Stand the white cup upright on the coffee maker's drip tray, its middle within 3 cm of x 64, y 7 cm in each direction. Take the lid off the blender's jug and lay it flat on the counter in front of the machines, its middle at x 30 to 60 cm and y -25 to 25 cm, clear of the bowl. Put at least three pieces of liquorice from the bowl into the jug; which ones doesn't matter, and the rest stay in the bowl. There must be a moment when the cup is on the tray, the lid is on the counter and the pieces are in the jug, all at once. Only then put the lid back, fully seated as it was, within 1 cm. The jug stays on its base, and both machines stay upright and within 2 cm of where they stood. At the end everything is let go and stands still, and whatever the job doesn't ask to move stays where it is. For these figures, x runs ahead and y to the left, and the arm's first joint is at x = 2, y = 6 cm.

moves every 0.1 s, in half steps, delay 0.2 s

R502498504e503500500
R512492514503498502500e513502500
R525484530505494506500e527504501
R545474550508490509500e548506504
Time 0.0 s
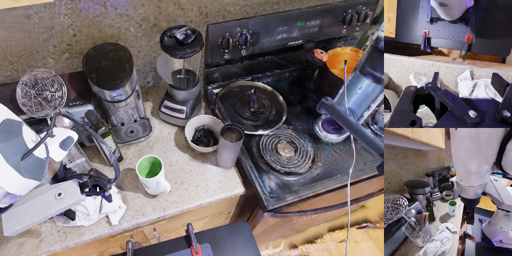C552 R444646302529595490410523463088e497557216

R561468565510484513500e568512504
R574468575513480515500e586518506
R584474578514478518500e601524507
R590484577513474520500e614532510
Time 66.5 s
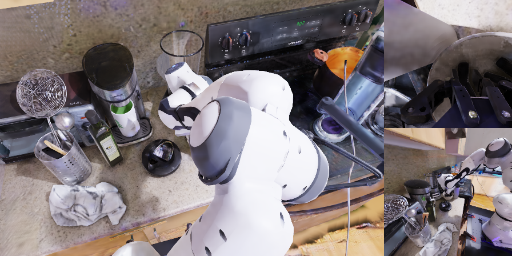C552 R522702386539590482410542515031e527577301

R502498504
R502496504
R502496504500500500470
R502496504500500500470
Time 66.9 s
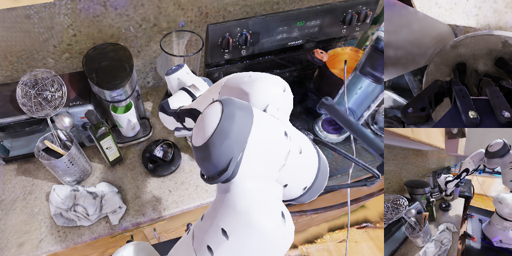C552 R522703386539590482410542516031e527578301

R500496503500500500472
R497500500499498502483
R496500499499498502486
R496500499499498502486
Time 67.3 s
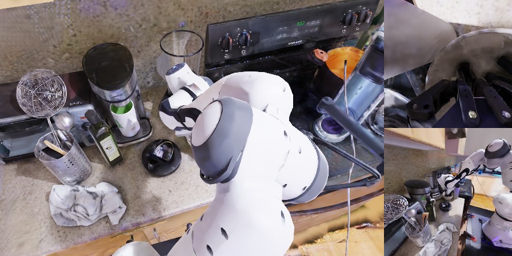C552 R523703386539590482411542516014e527578301

R498498499499500502486
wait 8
R492460501
R486422505
R483384509504496505490
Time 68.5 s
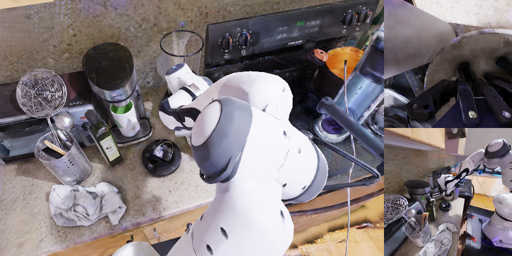C552 R522703386539590482410542516014e527578301

R484358508507494508490
R486350505512488517490
R490356500516484525490
R490374497521482532490
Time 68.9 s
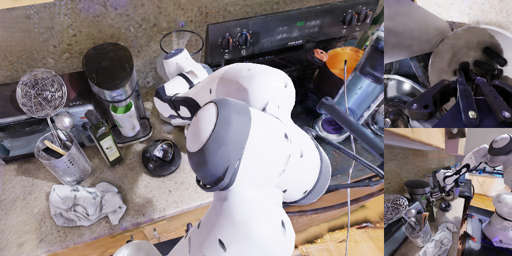C552 R517689390533593485408535516014e526573297

R491392493524480534490
R489404491527478534490
R485410491528474532490
R483410492532472527490
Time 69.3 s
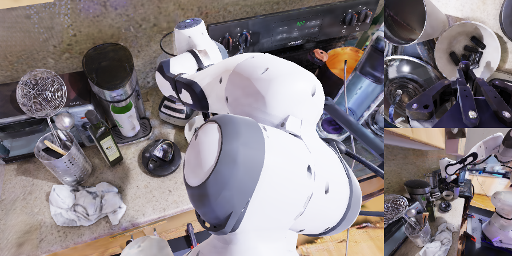C552 R514668395515599499402515510014e526565283

R479408494536470523490
R477408497537468518490
R474408498541466516490e568530406
R474408498542466515490e574542411
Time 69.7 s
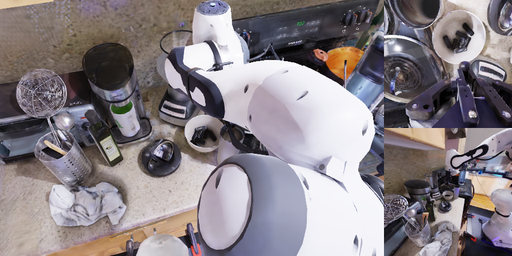C552 R514651397501598518400501499014e530562269

R474406498543464513490
R476406499544464511490
R474406500545464510490
R469408511547464508490
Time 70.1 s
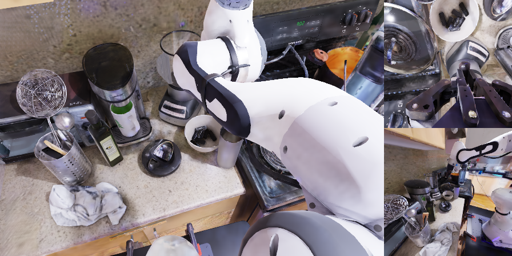C552 R512634400490592537402496483014e538566258

R463412519547464508490
R455430536544470509490
R448446548539474508490
R443460557536476505490
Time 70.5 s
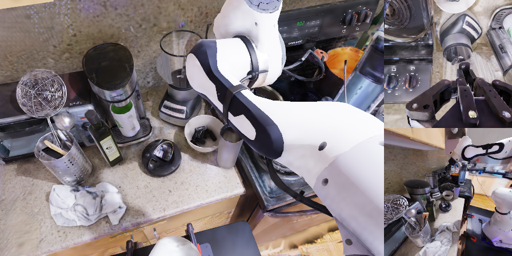C552 R511618404477581555405495468014e546573252

R438482571528482504490
R440496585523486503490
R441504593522490502490
R451506576516492499490
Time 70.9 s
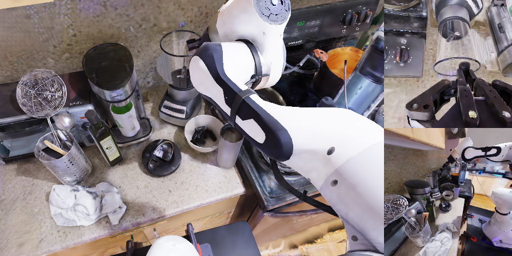C552 R505610413468569565409497459014e550578255

R454508576514494498490
R456508580514496498490
R454508589516498499490
R461508573512498497490
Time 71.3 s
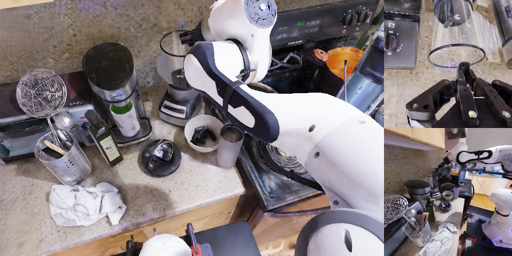C552 R499611424464563569410496456014e551581266

R461524571506498495490
R463536567503500492490
R463544567502500491490
R468534554502500491490
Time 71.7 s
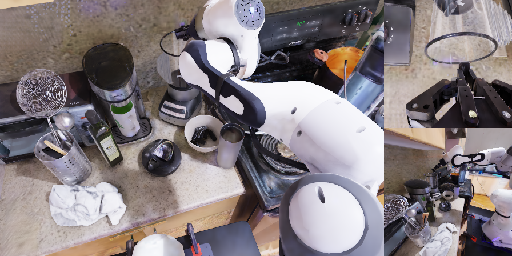C552 R495614435462559571411496455014e549582277

R475534536497500490490
R484532521496502489490
R491534511494502488490
R494534505493502487490
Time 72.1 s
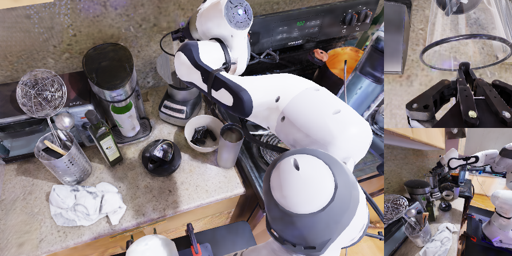C552 R492620442462561570411496455014e547584285

R492530504493502487490
R490526503493502487490
R490522503494502488490
R493520502494502488490
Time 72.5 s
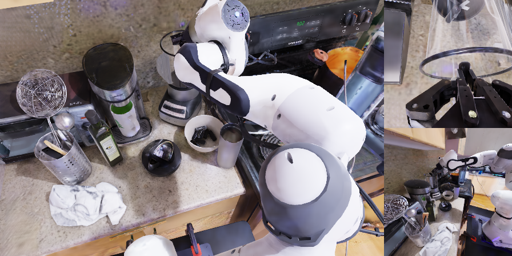C552 R492625442463563568411496455014e546585287

R493520502494502488490
R494518501494502488490
R493512502494502488490
R493508502497502488490
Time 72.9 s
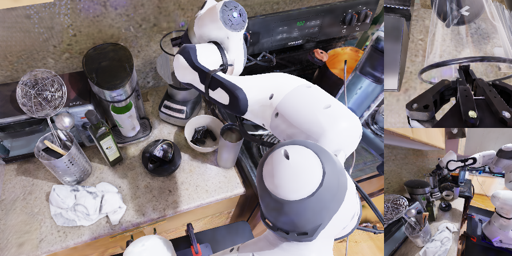C552 R491629443463565566411496454014e546585288

R494502501499502489490
R494502501499502489490
R494500501499502489490
R494502501499502489490
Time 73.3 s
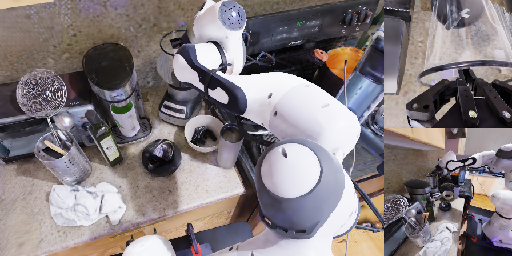C552 R491630443463566565411496454014e545585288

R494500501499504492490
R497500500499504494490
hold
hold
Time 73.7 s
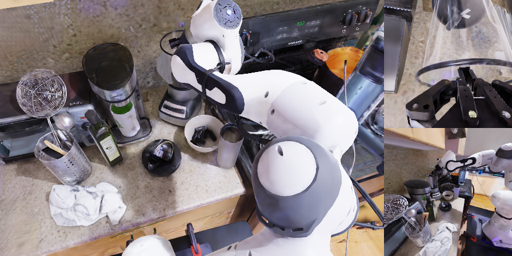C552 R490630443466568565411499455014e544584289

hold
hold
hold
hold
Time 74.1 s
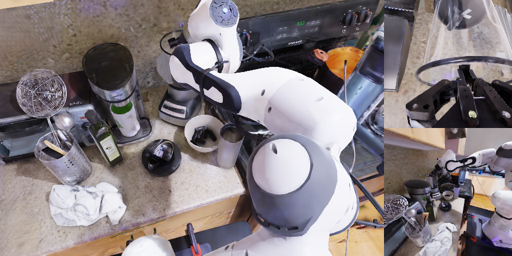C552 R491630443468569565410501456014e543583289

hold
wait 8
R497498498
R497496498
R497496498
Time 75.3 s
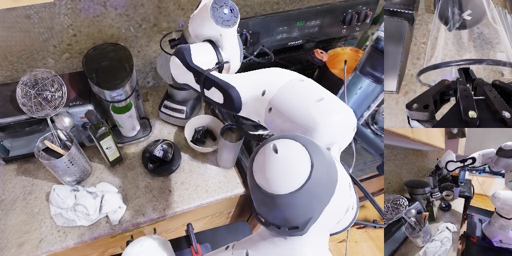C552 R491630443468569565410500456014e543583289

R498496499
hold
hold
hold
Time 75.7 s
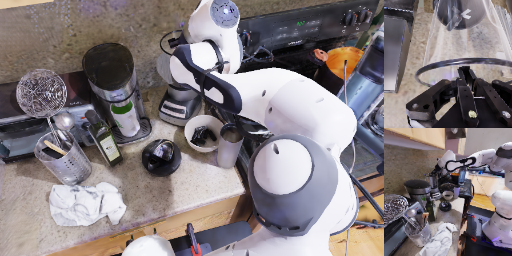C552 R490630443468568565410500456014e543583289

hold
R501500498500498500514
R500502497500498500514
R498502499500498500514
R498502499500498500505
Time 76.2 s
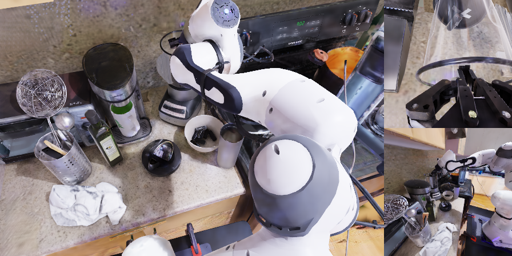C552 R491630443468568566410500456018e543583289

hold
hold
hold
hold
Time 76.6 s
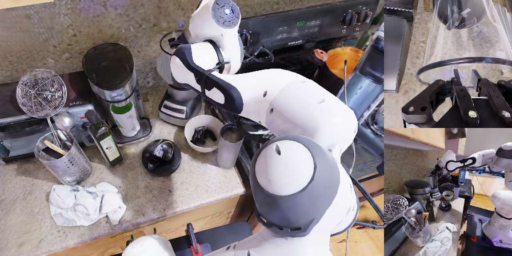C552 R491630443467568566410499456027e544584289

hold
hold
hold
R510464475508500503500
